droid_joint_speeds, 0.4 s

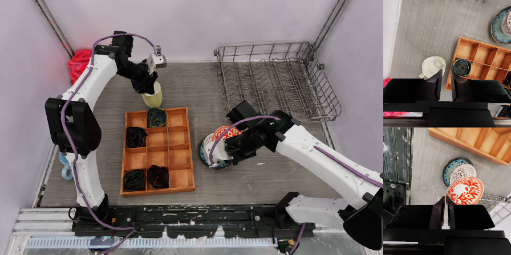R joints 40 71 61 -64 -13 -71, 182 -141 160, 6 36 -93, 92 35 20, 4. L joints -11 120 111 -58 34 55, 456 152 165, 23 -60 -77, -95 -32 -3, 20. Camera -114 -8 855, 50 1 -87, -1 -100 -2

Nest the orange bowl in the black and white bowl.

[0.04, 0.03, -0.10, 0.13, 0.01, 0.00, 1.00, 0.05, 0.04, 0.00, 0.01, 0.04, 0.10, 0.76]
